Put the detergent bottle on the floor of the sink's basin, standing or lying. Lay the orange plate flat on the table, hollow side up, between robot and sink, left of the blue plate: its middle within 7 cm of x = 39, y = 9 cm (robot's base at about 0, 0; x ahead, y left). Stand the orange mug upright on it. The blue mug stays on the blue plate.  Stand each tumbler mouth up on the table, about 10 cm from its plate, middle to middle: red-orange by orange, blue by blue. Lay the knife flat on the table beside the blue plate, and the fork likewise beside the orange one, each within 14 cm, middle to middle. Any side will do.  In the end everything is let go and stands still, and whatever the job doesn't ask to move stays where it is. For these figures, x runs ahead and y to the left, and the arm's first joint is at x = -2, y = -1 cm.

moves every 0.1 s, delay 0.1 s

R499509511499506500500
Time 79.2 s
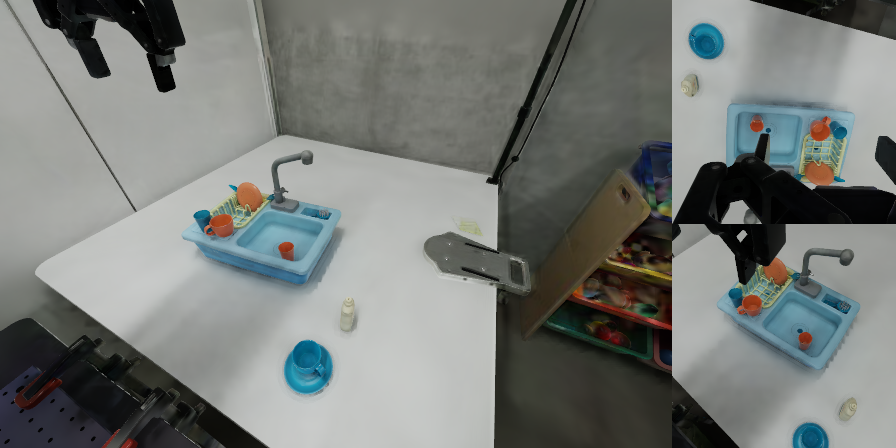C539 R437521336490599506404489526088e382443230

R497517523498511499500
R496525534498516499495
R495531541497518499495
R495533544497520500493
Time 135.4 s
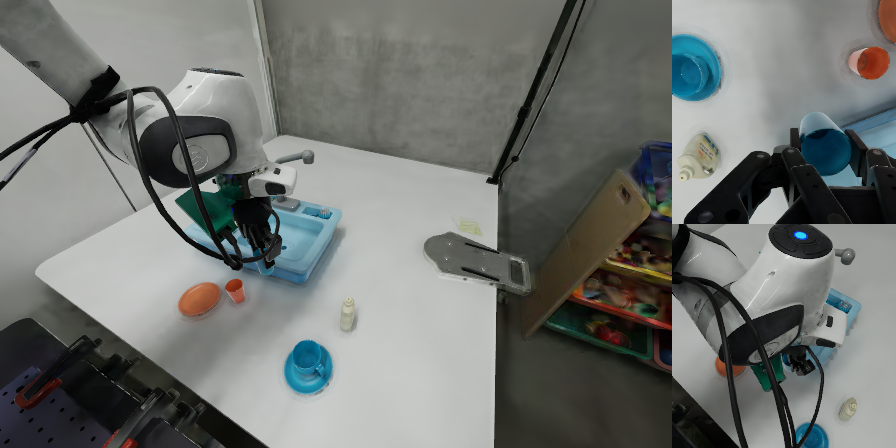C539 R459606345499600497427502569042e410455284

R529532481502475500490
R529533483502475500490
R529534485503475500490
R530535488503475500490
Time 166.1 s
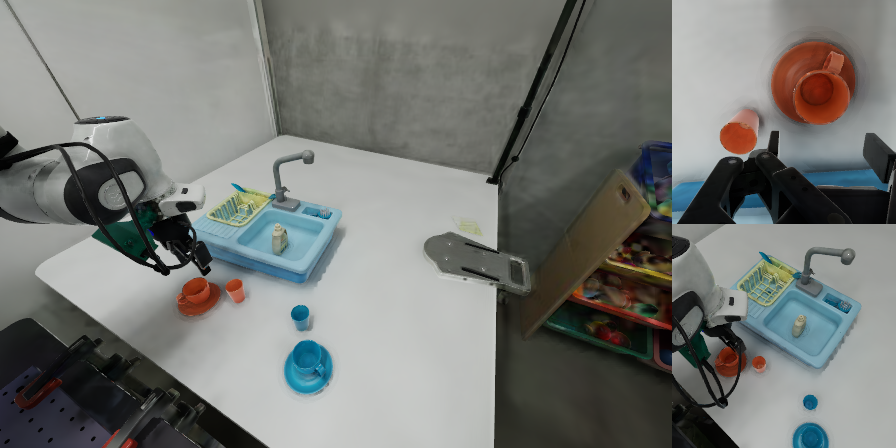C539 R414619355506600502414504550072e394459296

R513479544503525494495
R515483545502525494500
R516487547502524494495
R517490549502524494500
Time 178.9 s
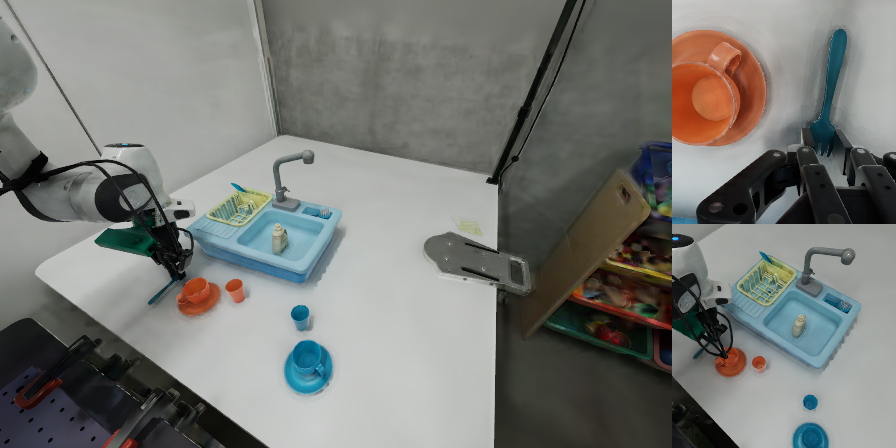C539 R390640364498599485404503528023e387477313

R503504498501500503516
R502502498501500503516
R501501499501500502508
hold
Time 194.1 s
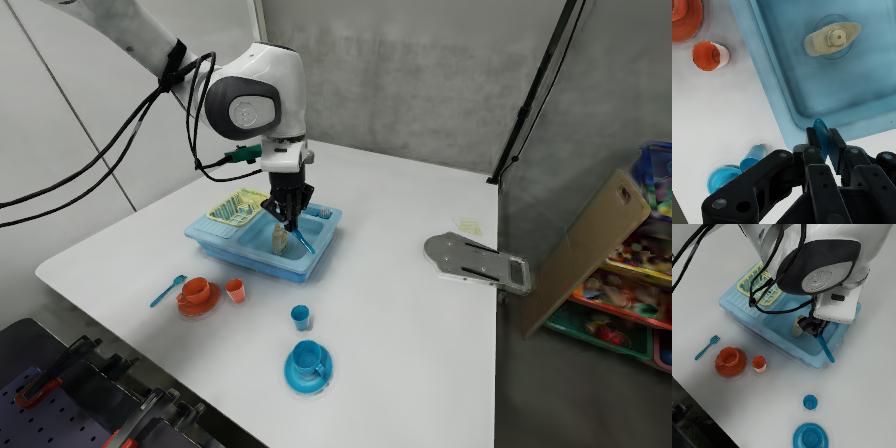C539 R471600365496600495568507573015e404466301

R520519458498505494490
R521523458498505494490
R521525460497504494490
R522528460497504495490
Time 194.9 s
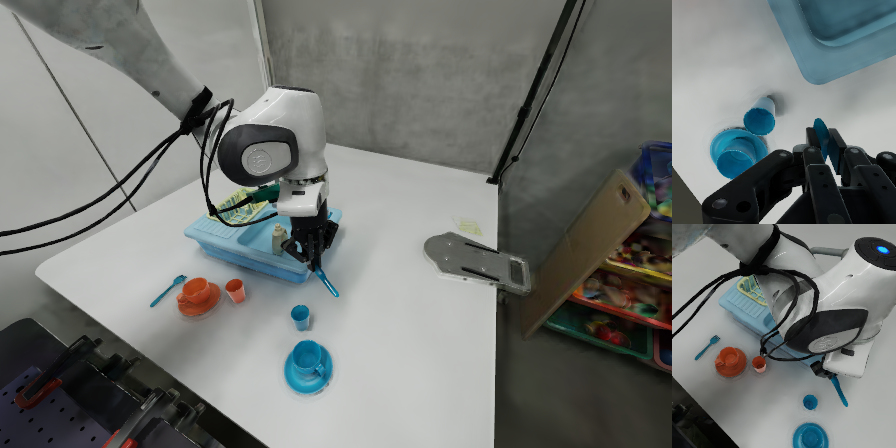C539 R486612345504599489576504565015e409470303

R520532465497505495490
R520534466497505495490
R520535467497505494490
R519535470498505494490
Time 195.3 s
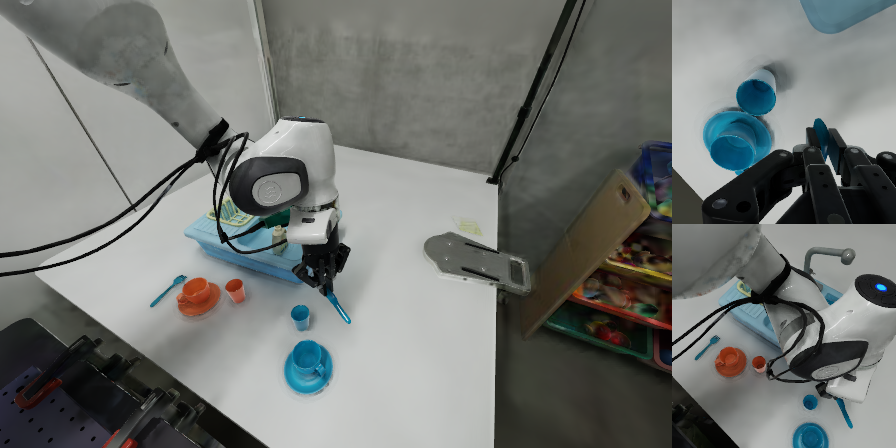C539 R492620335508598484579504561015e412476307

R520538474499504495490
R519538479499504496490
R518536485500503497490
R515533490501503497490
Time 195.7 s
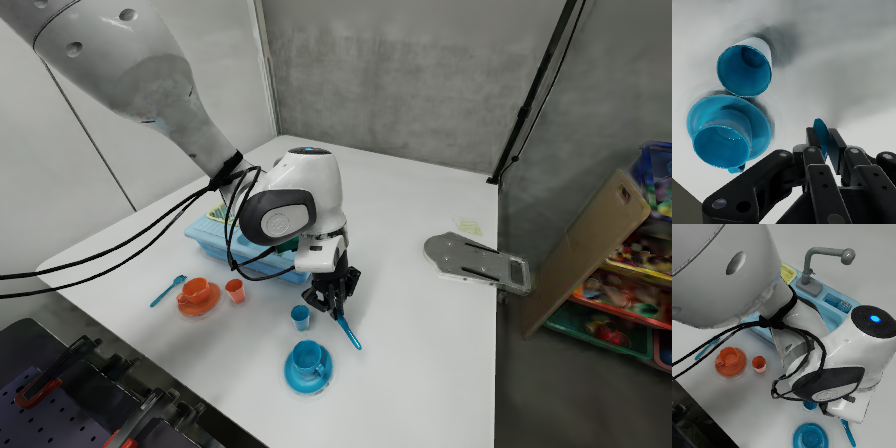C539 R498630327511597479582503557015e415483310

R509525495
R506521498
R504518500
R503514501
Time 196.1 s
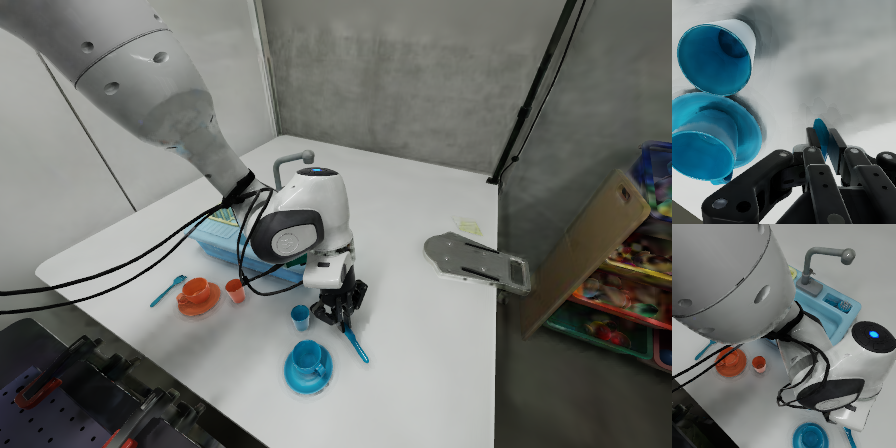C539 R502636324513597478583502555015e418489312

R501512501
R500512500
R497511500
R495510500
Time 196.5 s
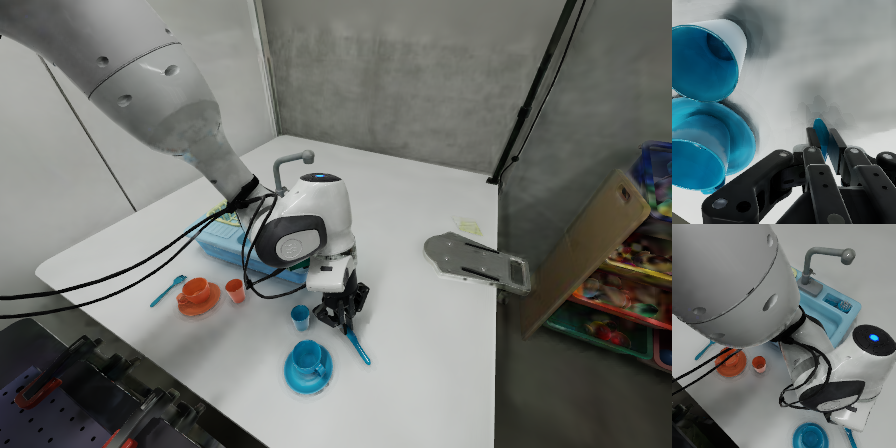C539 R503639325513597478583501555015e420491313

R492508500502500500518
R490506500502500500518
R488504499502500500518
R490503499503500500509
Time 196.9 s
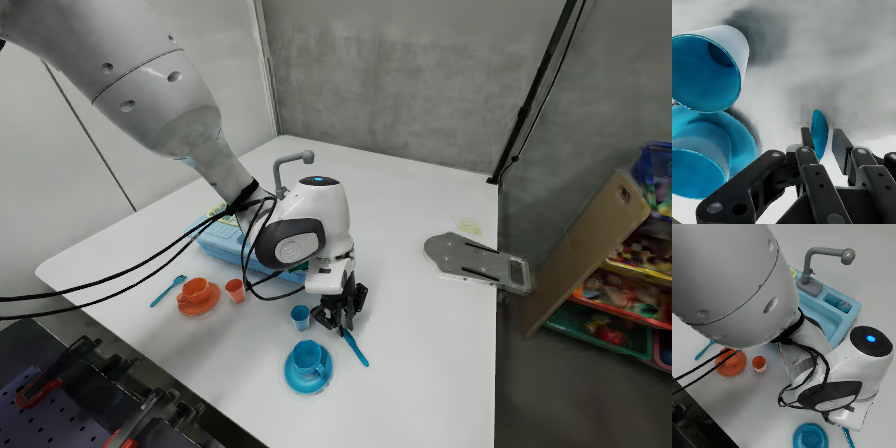C539 R502640325512597478583502555028e420492313

R491502498
R492502497
R492501496
R492501496
R492501496
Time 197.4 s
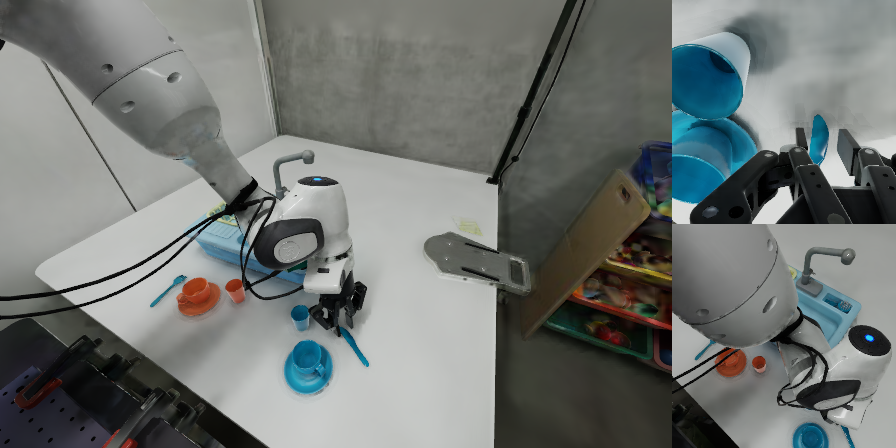C539 R501641326512597479583501555033e420492313

R493501496
R494499496
R496497498
R498496500
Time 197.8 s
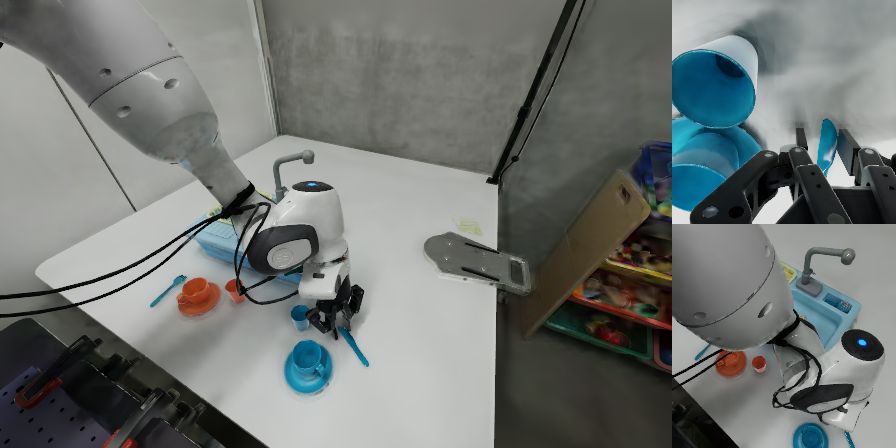C539 R500642325513597480584500555033e419492313

R499495501
R500497501
hold
hold
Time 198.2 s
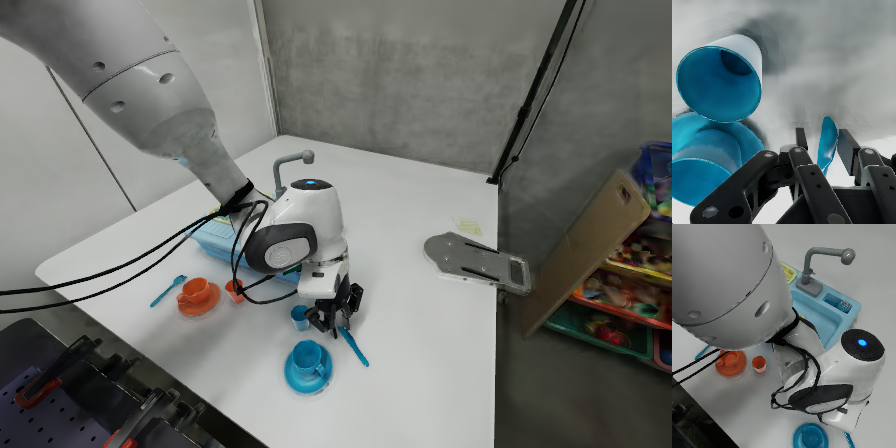C539 R499641325513597481583500555033e419491313

hold
hold
hold
hold
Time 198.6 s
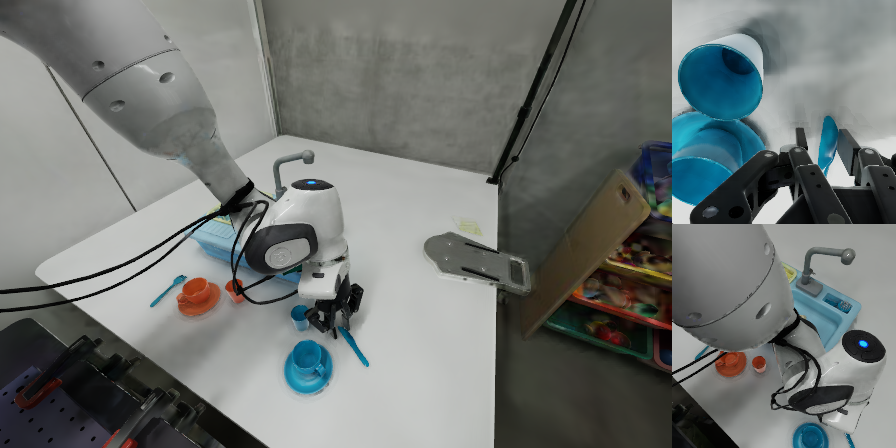C539 R499641325513597481583500555033e419490312

hold
R498479498
R495458496
R495437496
R493422496
R490416496
R489416495
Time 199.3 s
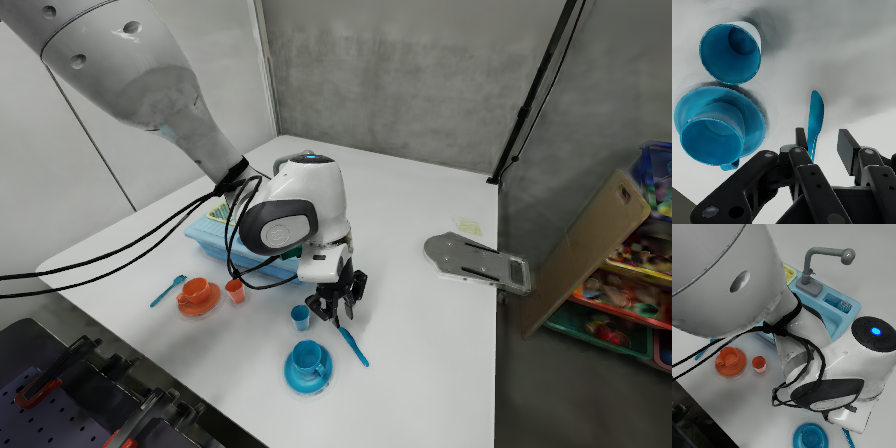C539 R501627325514597482583499555033e415481309

R488440493
R489464493
R491484492497501500500
R495495492496501499500
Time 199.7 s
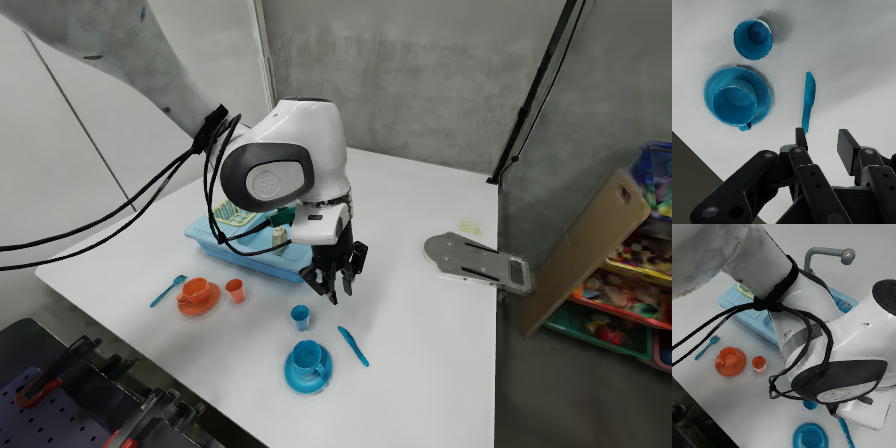C539 R499609326512598484583499556033e409469303

R498499493496501498500
R499498494496501498500
R500498497497501498500
R501498498
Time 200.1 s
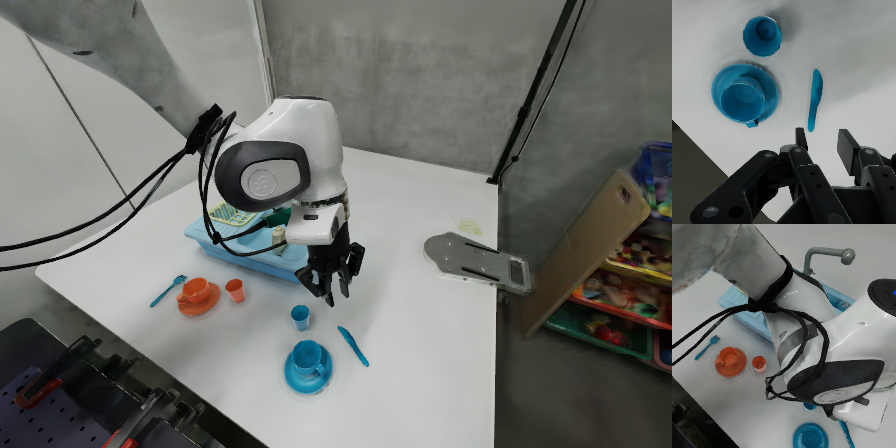C539 R498609324512598482583500556033e408468302

hold
R502500499
R502501499
hold
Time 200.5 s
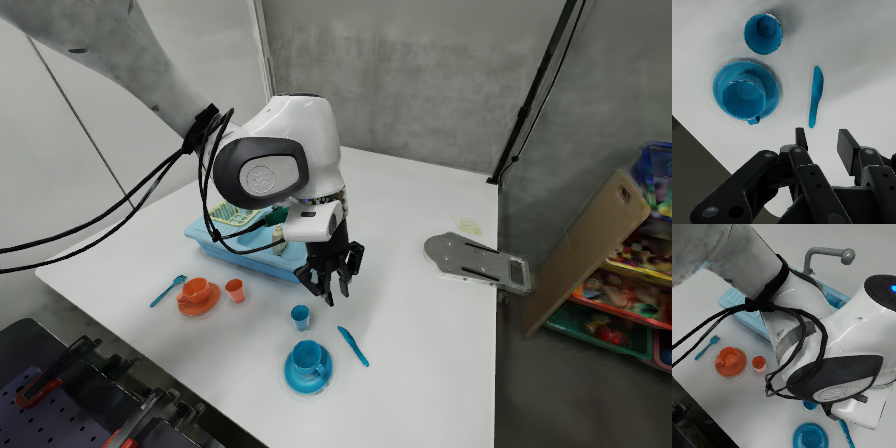C539 R498608324513597480583500555033e407468302

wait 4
R501500502
R501500502
R501500502
R501500502
R501500502
R501500502
hold
hold
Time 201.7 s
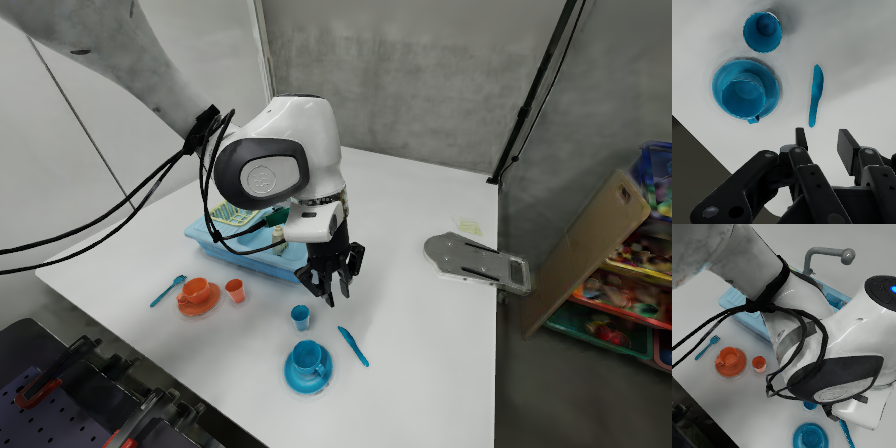C539 R498608324513597480583500555033e407469302

hold
hold
hold
hold
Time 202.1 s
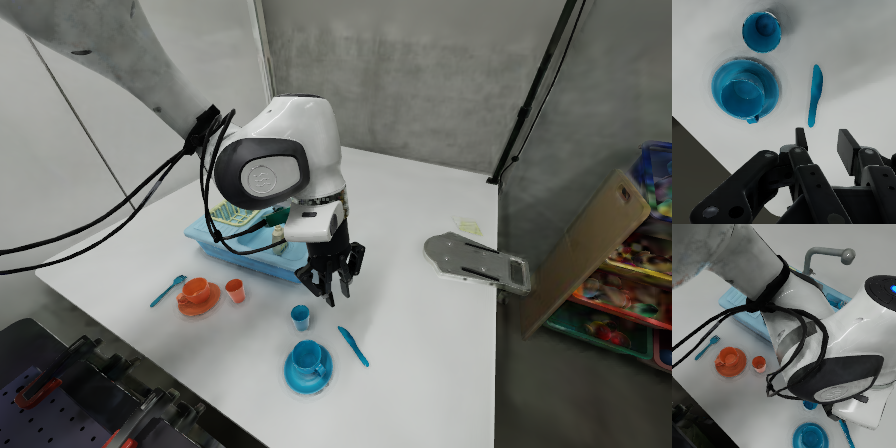C539 R498608324513597480583500556033e407469303

done
